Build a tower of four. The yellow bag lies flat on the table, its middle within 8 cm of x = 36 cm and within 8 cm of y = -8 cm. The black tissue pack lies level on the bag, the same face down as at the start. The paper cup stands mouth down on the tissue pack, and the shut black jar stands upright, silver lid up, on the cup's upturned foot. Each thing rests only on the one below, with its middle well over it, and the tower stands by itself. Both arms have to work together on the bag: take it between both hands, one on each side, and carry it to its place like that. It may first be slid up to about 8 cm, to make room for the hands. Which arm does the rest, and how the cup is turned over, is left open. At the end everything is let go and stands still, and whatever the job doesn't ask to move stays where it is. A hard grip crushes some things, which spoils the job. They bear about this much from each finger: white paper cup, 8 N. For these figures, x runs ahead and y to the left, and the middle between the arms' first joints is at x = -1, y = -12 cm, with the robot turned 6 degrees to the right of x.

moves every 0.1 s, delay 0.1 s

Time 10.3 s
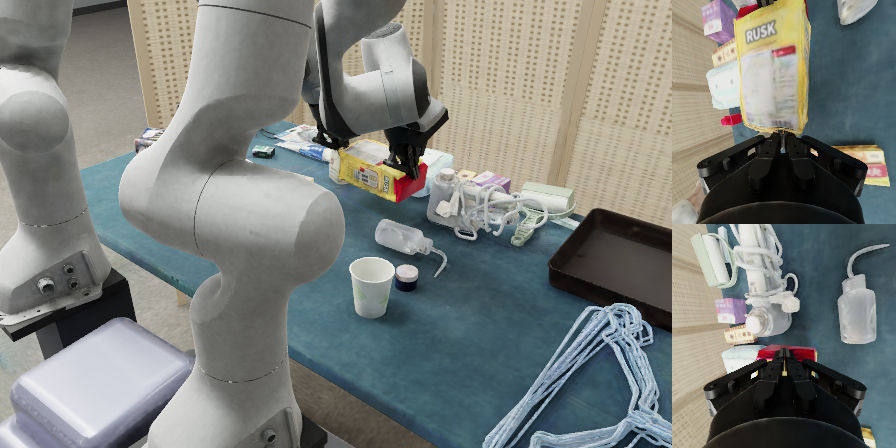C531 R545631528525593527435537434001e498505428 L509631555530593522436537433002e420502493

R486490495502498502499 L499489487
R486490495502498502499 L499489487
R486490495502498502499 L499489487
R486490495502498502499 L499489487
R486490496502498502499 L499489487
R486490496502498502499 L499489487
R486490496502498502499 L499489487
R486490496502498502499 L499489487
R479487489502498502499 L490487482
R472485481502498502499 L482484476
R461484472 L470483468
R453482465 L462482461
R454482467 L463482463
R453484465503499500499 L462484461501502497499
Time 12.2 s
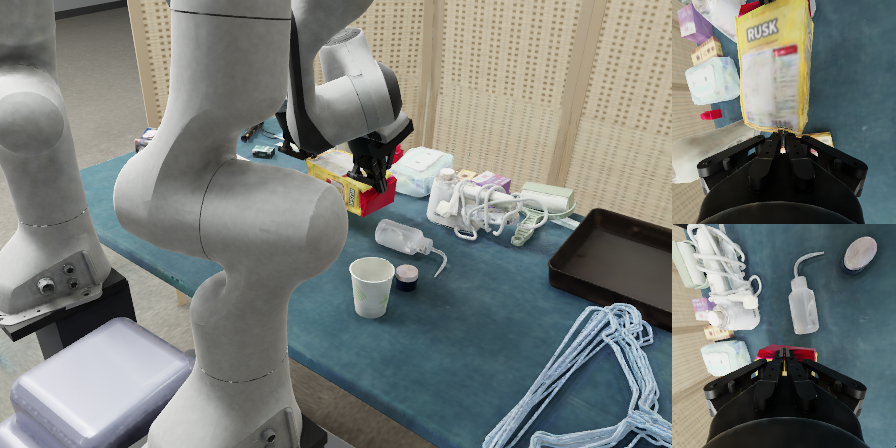C531 R526632513525593525434536434001e490498419 L491632541528594521434535433002e410496486

R460502470504499502499 L468502464501502496499
R460504470504499502499 L467505463500502497499
R466501474504499501499 L474502467500502497499
R472505478503499502499 L478506470500502497499
R477508483503498502499 L483510474501501496499
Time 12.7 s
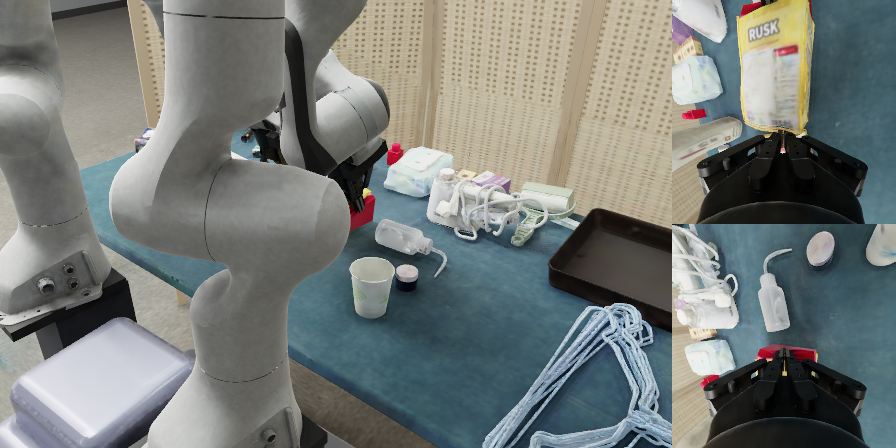C531 R515638504526593525433536435001e488497417 L481637533528594521433535434002e409495484

R482512489503498502499 L488515480501501496499
R485516493503498503499 L491519486501501497499
R487517498502498503499 L494519491
R491513501502498503499 L497514494
R494509505502498502499 L498509495
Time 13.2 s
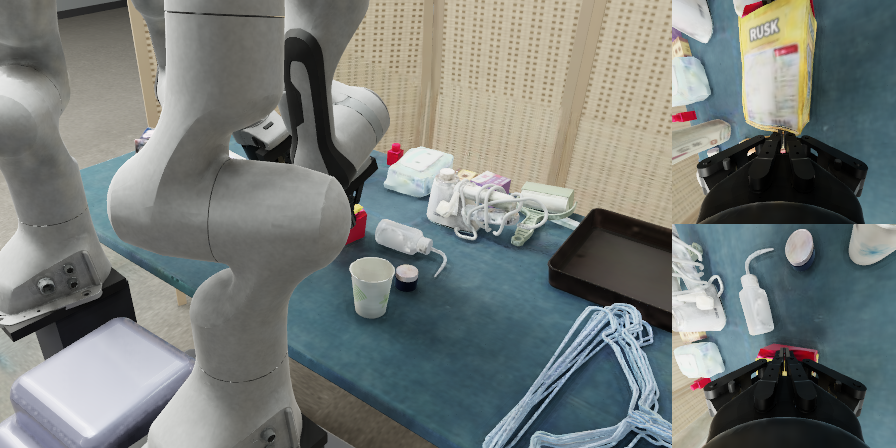C531 R511643498527593526433537436001e488498420 L478643528529593522433536435002e414497483

R498503503502498502499 L497503499
R500500501502498502499 L495499501
R501500497501498502499 L493499503
R503500495501498502499 L491499505
R505500492 L489498506
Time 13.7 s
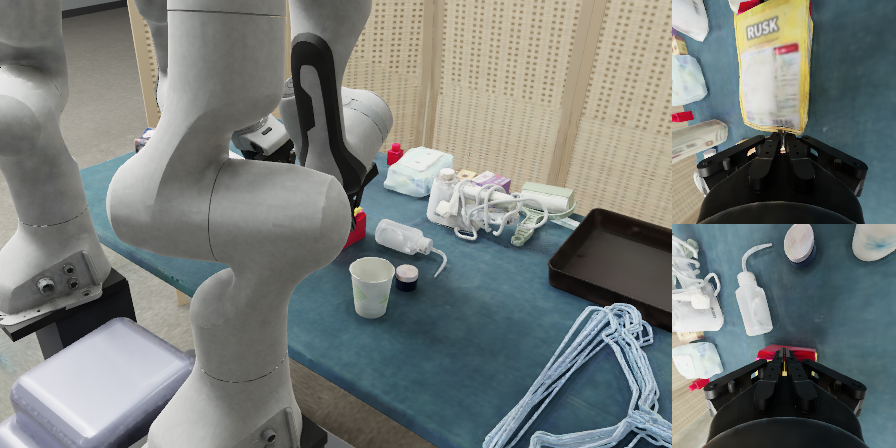C531 R511645499526593527433538436001e488499422 L477645529530593522433537435002e416498485

R507499490 L487499507
R507500491 L487499506
R506500491 L489499503
R505500492 L490499501
R504500493 L492499499
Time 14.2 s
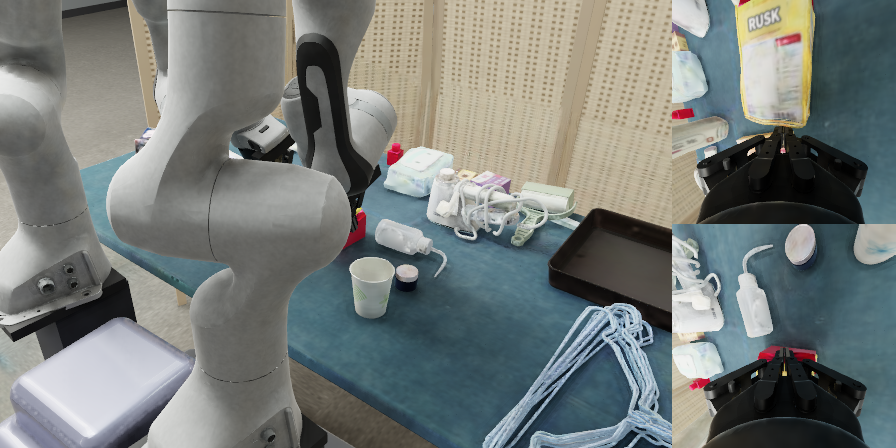C531 R512645498525593528434538435001e488499422 L476645531530593522433537436002e416498486

R504500493 L492499499
R504500493 L491499500
R504500493 L491499500
R503500494 L491499499
R501500495 L493499497
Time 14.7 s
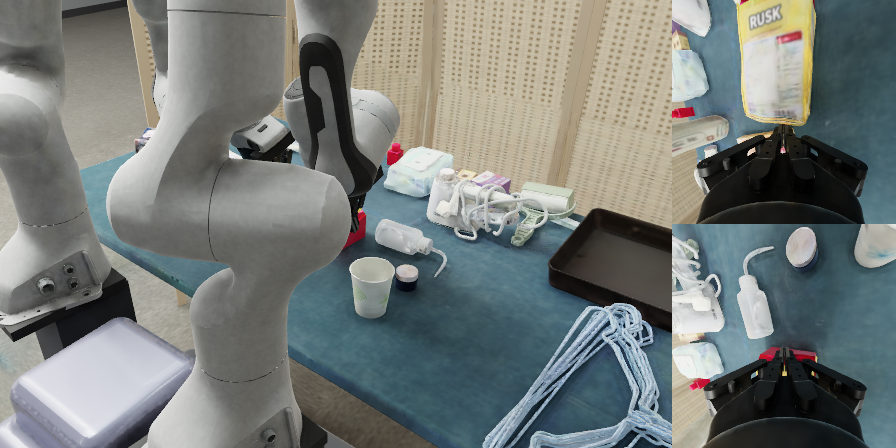C531 R513644498525593529434538435001e489499422 L475645531531593522434537435002e415498487

R500500496 L496499497
R499501496 L499498497
R498500497 L500497499
R498500497 L501497500
R499499499 L500497501
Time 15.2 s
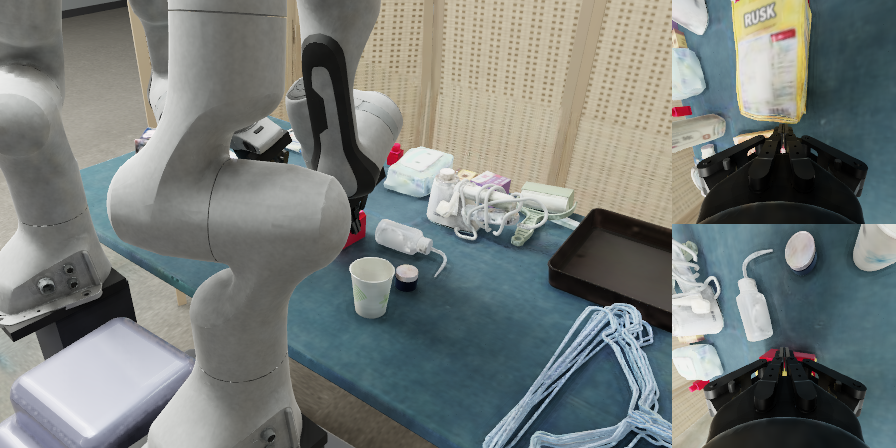C531 R514645497524593528434537435001e489499422 L474645530531593521434537435002e415498487

L500497501
L500498500
hold
hold
hold
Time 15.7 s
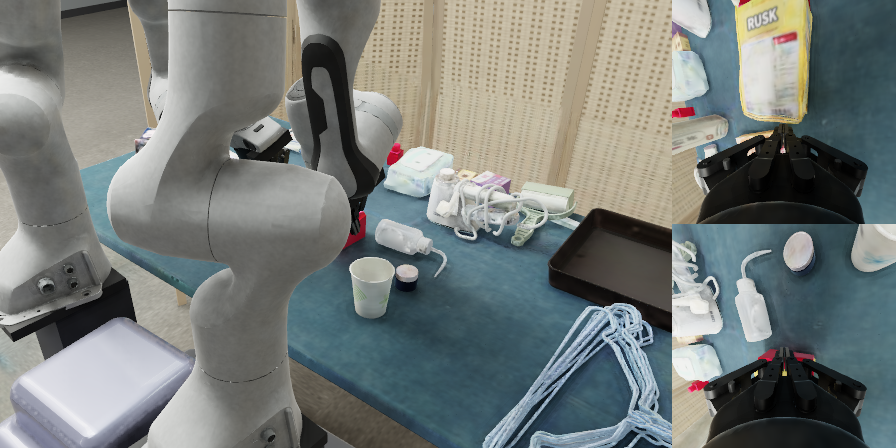C531 R513645496524593528434537435001e489499422 L474644530532592521434538435002e415498487

hold
hold
hold
hold
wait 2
R501485499 L497490504498496502540
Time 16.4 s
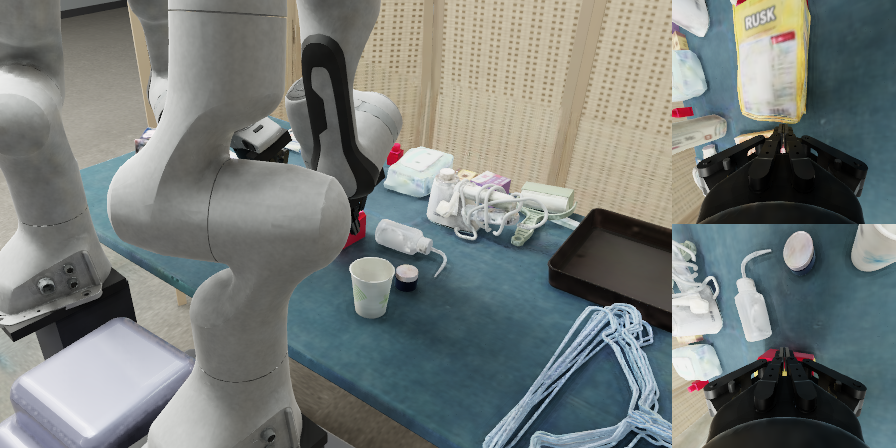C531 R513645496524593528434537435001e489499421 L474645530531593521433537435002e413497487

R502472497 L493480507496492503540
R505454491502500505499 L488464513493486505540
R506440483504499509499 L486450518491480505540
R508439474505499514499e481475414 L480451524492480504540
R507440468507498518499e490479406 L476458528493482502540
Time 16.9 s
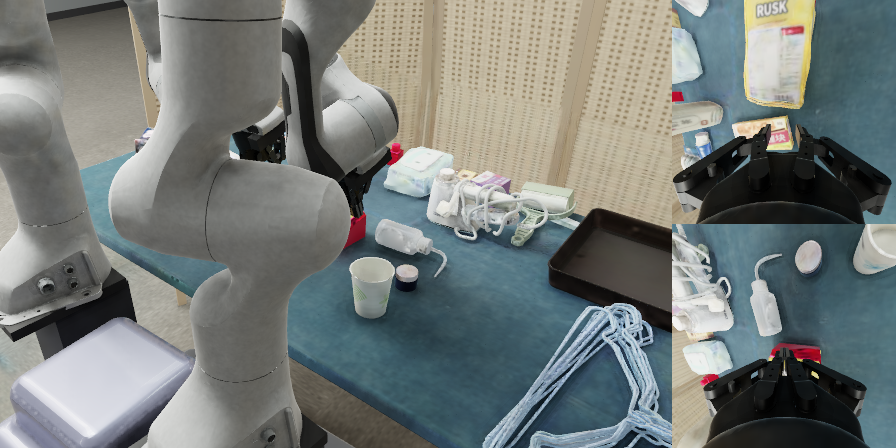C531 R515635498521593529432535436001e488495412 L469637533521596518438527426046e401493484

R504448468508497519499e498485410 L476472525495485501533
R501459464508497523540e511491413 L473487527496488501521
R497469460509496526540e524497414 L472497529496491502509
R493478459509495529540e535503415 L469502532496492502500
R487487467508495525540e534505431 L477502526498494502500
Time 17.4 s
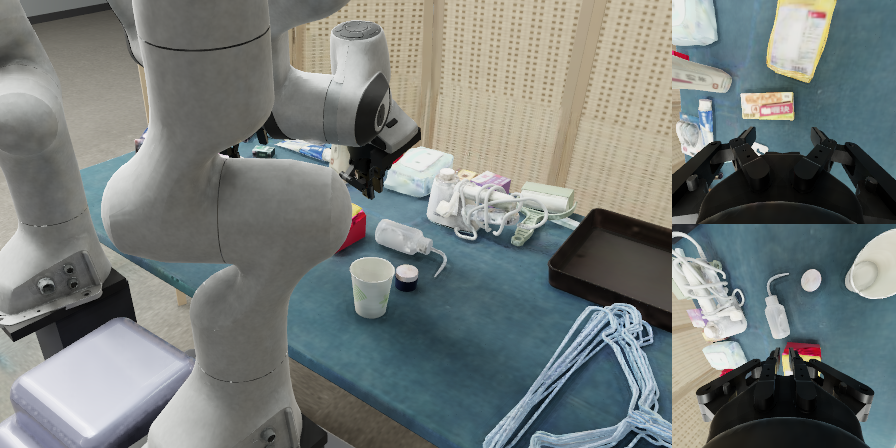C531 R522621492510593535428531438022e486491393 L458627542516598514451520416085e385490479

R485493471509495524540e537510438 L477500529498495502500
R486496477508496522540 L476498531498494502500
R491498480508497520532 L472497535498494502500
R494498488506498515519 L478497530499495501500
R497498489507498515507 L477497531498494501500
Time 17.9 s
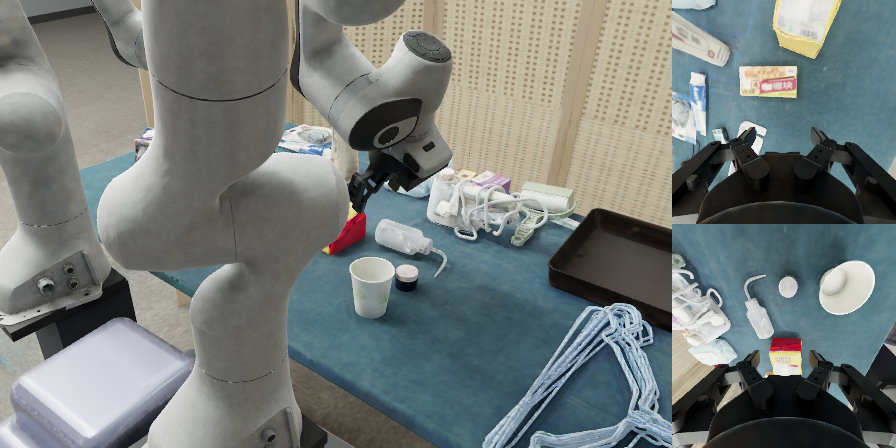C531 R522620480484589542425517436081e497493373 L446628551512599512455516412085e383490480

R498498488507498516500 L475498532498494502500
R500499485507498517500 L471498536497494502500
R501497490506499514500 L478498531498495502500
R503495491507499514500 L476500533499494502500
R505495490507499515500 L474501535499494503500
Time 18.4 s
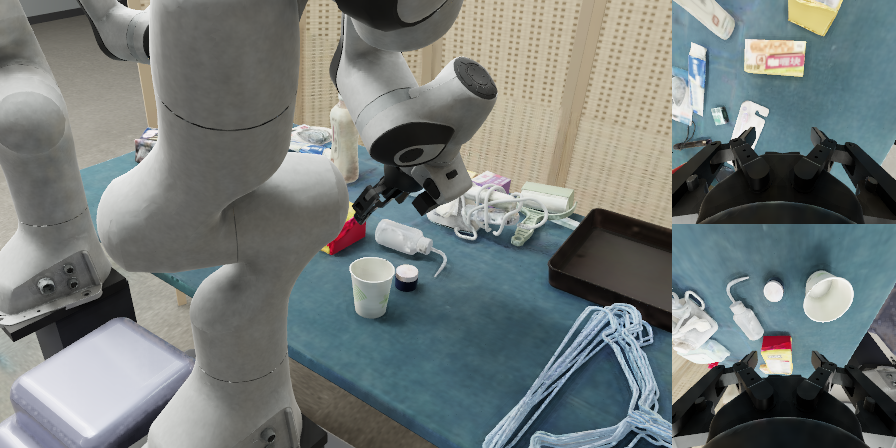C531 R522621473468583546424507435085e503498363 L436627560511599509460513409085e381491481

R509496487507499517500 L469502539498493503500
R511495491506500513500 L475503534499494503500
R513494491507500513500 L473504537499494504500
R512495490507500514500 L472505538498494505500
R513496486507499516500 L468505542498494505500
